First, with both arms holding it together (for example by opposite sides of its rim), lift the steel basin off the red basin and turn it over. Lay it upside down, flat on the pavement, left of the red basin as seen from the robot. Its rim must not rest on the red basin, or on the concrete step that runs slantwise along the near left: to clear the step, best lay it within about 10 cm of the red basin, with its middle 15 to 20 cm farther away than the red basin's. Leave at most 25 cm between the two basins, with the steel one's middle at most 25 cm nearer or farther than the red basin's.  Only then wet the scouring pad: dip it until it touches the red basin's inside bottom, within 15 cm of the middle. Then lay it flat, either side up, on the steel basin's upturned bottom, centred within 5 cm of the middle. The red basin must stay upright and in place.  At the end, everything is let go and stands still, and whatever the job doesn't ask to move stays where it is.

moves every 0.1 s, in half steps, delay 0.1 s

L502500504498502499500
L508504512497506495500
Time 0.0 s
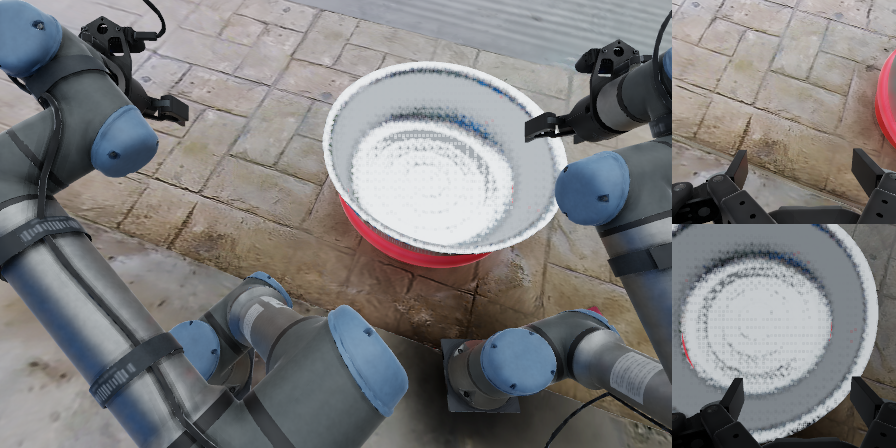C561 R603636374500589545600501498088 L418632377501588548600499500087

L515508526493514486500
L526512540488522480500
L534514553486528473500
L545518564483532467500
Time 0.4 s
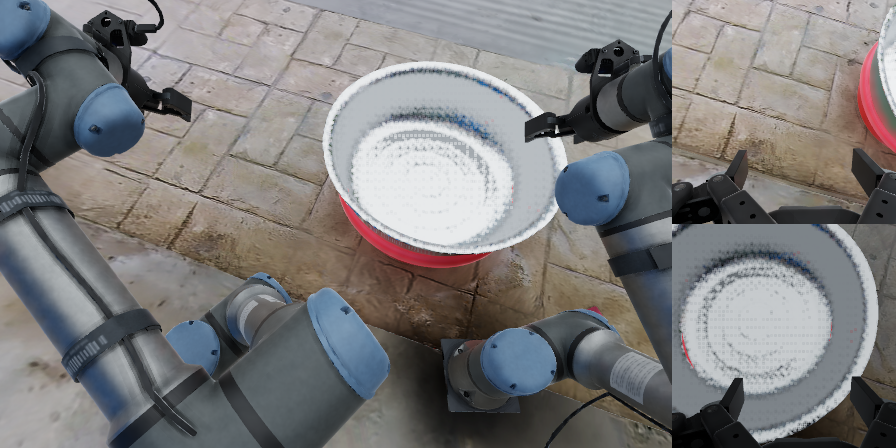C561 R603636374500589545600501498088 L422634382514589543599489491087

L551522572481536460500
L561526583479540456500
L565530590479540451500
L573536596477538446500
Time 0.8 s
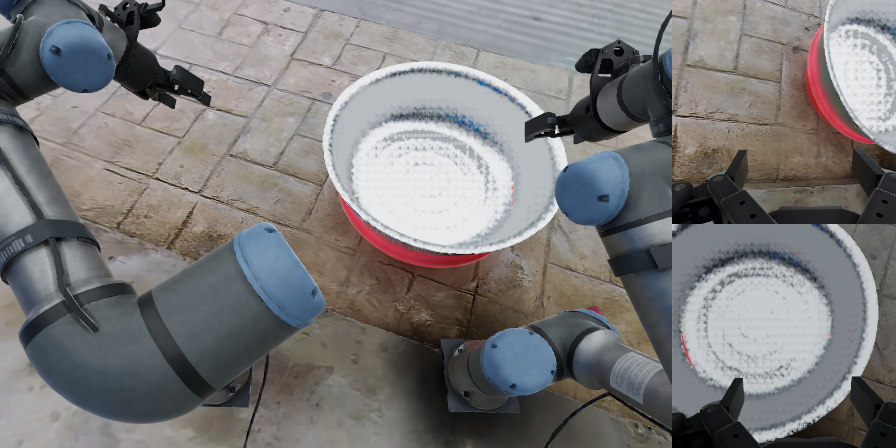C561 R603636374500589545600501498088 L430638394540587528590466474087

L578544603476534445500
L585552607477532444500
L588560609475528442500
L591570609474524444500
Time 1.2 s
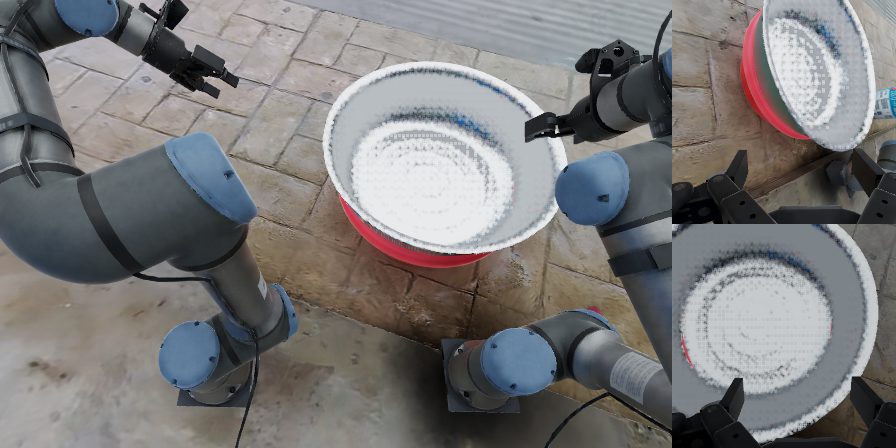C561 R603636374500589545600501498088 L446647415575566500561430463087

L594580609472518447500
L596592606472512450500
L599602600471508454500
L598610591473504461500
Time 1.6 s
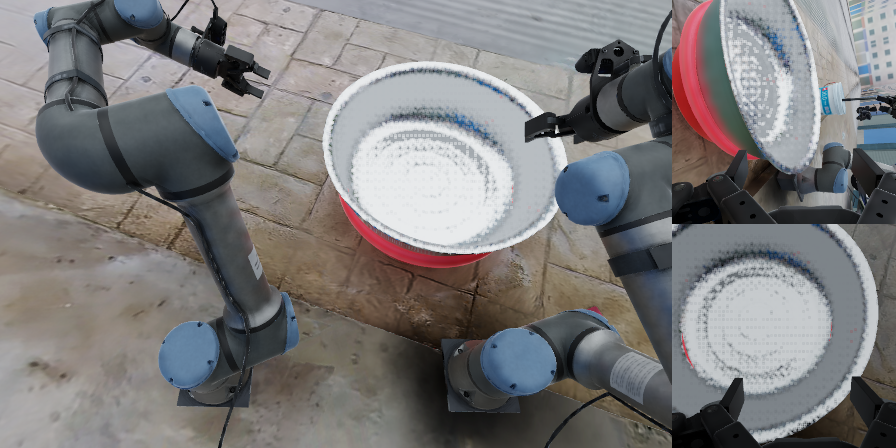C561 R603636374500589545600501498088 L464662434592535481529408473087

L596614579473502467500
L589616568475500471500
L584612556475498476500
L573602544479496482500
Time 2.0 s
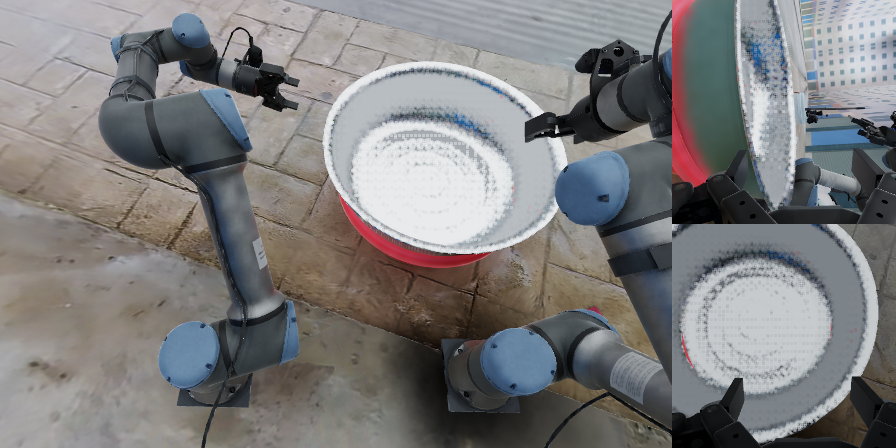C561 R603636374500589545600501498088 L481682449597511476509401489087

L561586531482496487500
L546568520488498490500
L529542512492500494500
L512520505
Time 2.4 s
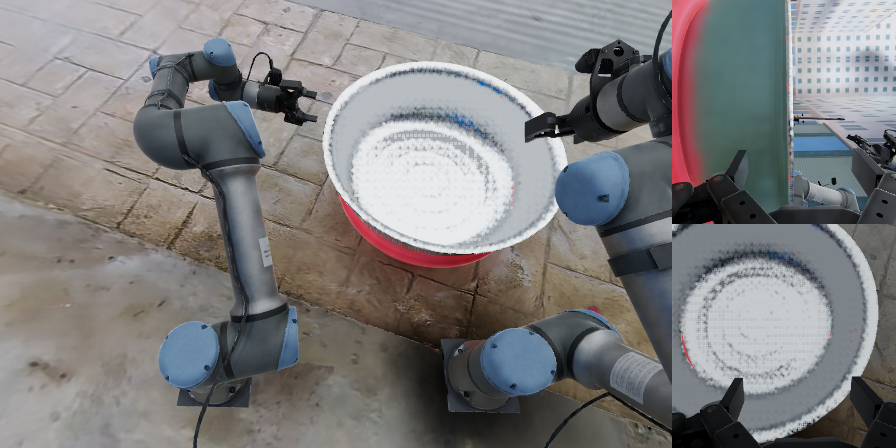C561 R603636374500589545600501498088 L492697454597500478500400499087

L503506503
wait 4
R500502500498498499500
R500506503493496499500
R502512504483492499500
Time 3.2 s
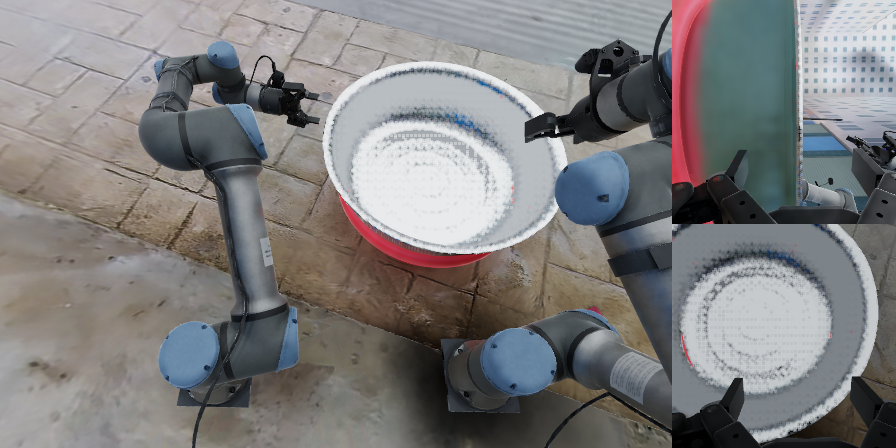C561 R603637374500590544600501499088 L493698455597499477500400500087

R502518507474488499500
R502526507467484498500
R505530510462480502500
R507534511457478508500
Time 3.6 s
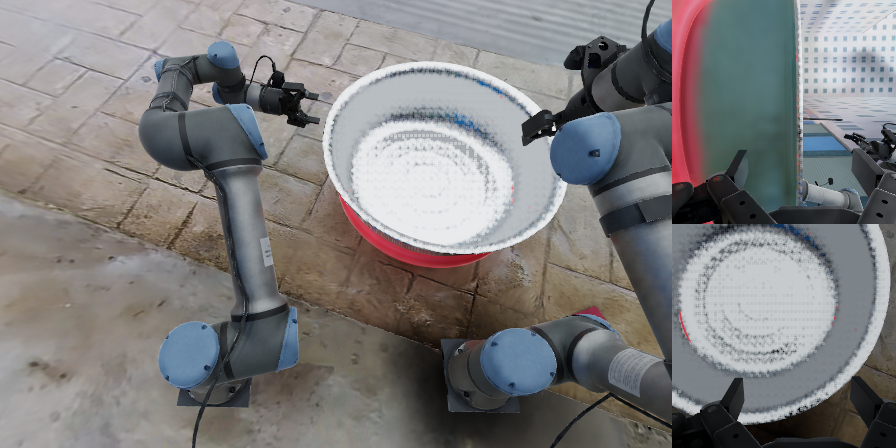C561 R603640375498596528600500507088 L493698455597499477500400500087

R510536513453476515500
R513538516449476523500
R517536520447476531500
R523534525449480541500
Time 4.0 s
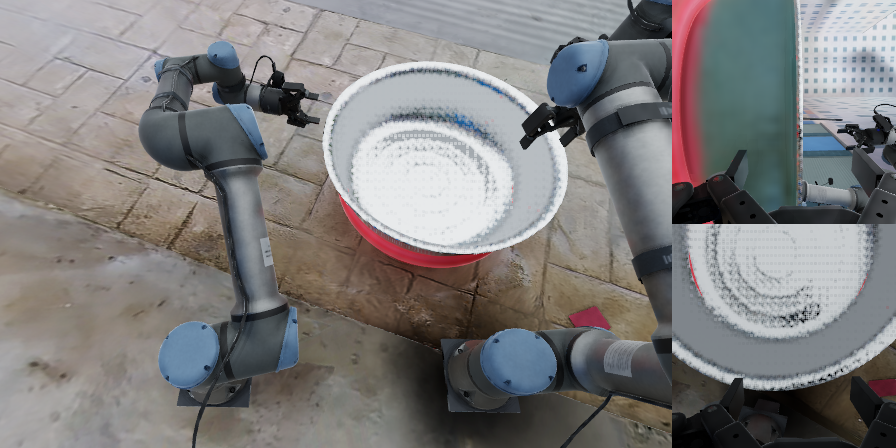C561 R605647377485599496597515520088 L493698455597499477500400500087

R528534532454486550500
R536532541461492558500
R545532549467498564500
R556534558474504567500
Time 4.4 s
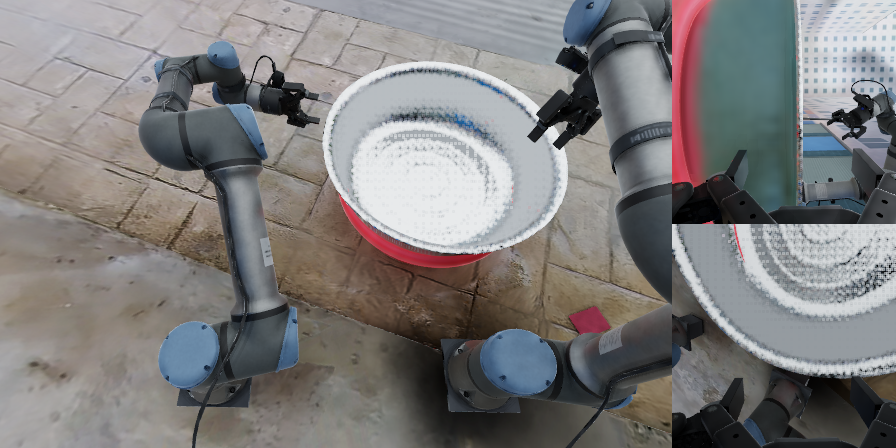C561 R611653383456584467584551519088 L493698455597499477500400500087

R568538565480514570500
R581542572489522569500
R595546573494530566500
R607554572499536562500
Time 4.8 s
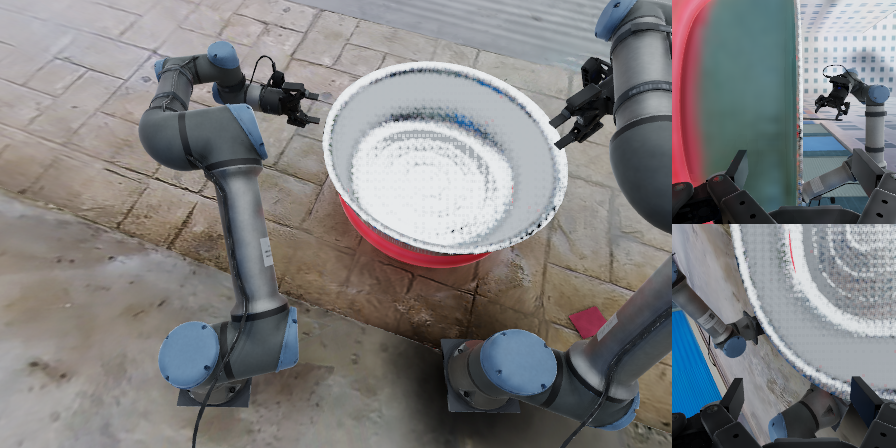C561 R624660395422552465554584505088 L493698455597499477500400500087

R616562567503540558500
R621570561507544551500
R623574552508544541500
R621576543508544533500
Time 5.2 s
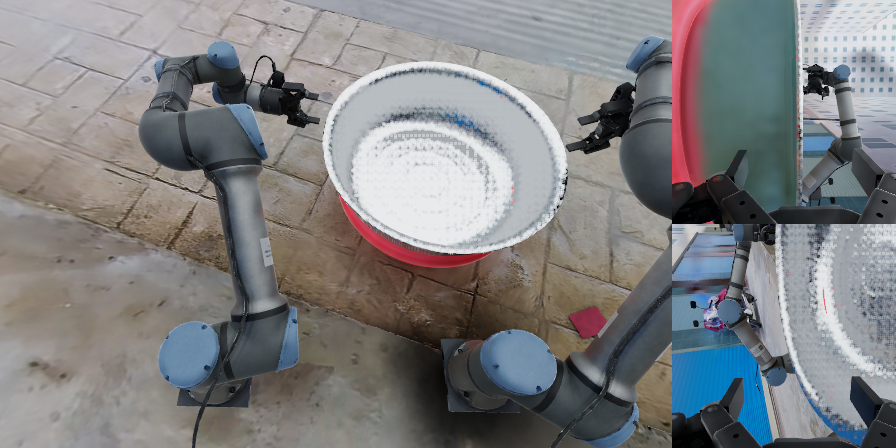C561 R645671407403521489521598498088 L493698455597499477500400500087

R612574532506540526500
R598568523506536521500
R582560515504530517500
R562546508504522511500
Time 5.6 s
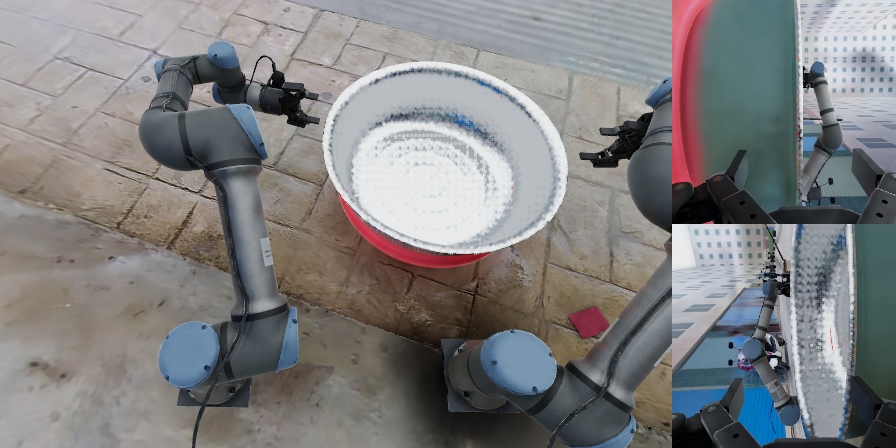C561 R665684413401504514504600499088 L493698455597499477500400500087

R539530504502514507500
R516512503
R504504501
hold
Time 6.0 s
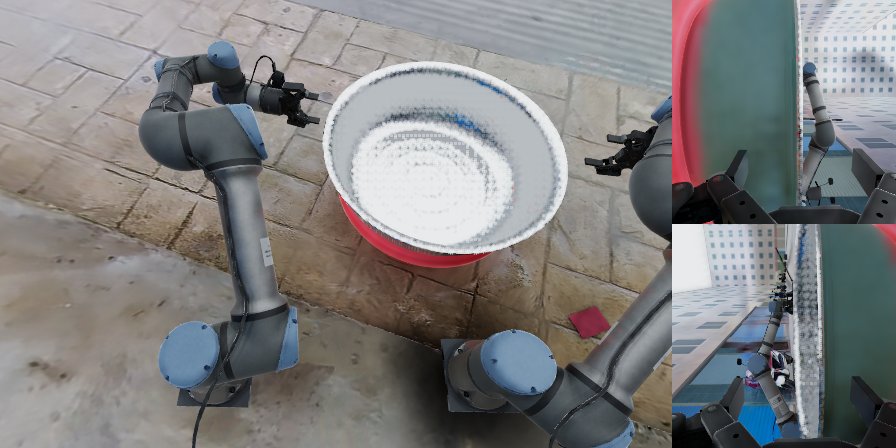C561 R671689414402500522499600500088 L493698455597499477500400500087

hold
hold
R490506502500500500478 L505498497500500500478
R480514504500500500478 L510498495500500500478
R472516508501500498479 L512496495500498500479
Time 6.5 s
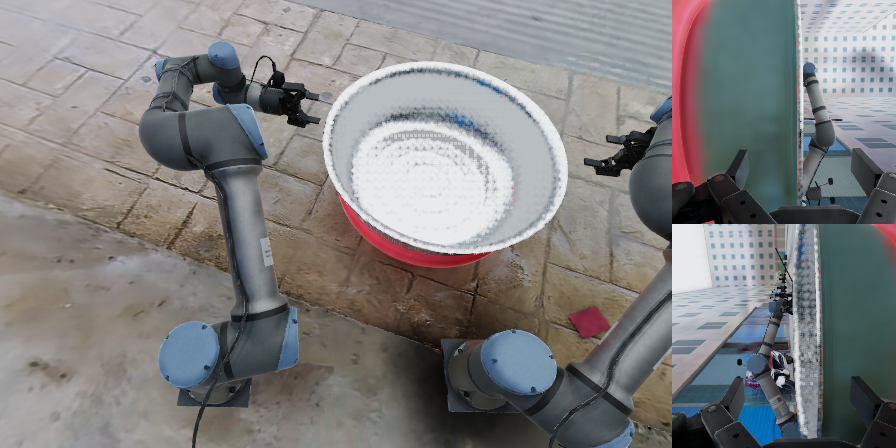C561 R670690414403499522499600500080 L493699454597499477499400501078

R472514508501498498494 L514492496502498501495
R472512508 L514492496
R472514508 L514492496
R472514508 L512492495
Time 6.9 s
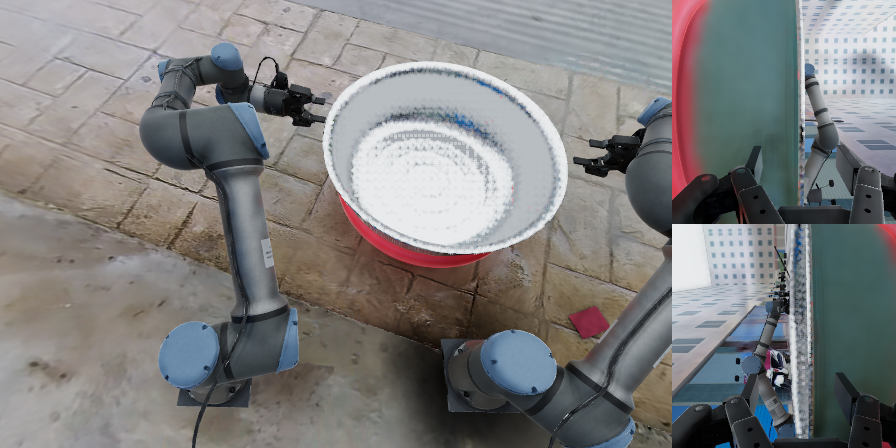C561 R666693415402500522500600500066 L495698454598500478500400500065

R472514508 L512492495
R472508508500500500474 L514492496500500500474
R469504508500500500474 L515492495500500500474
R468502510500500500475 L515494495500500500475
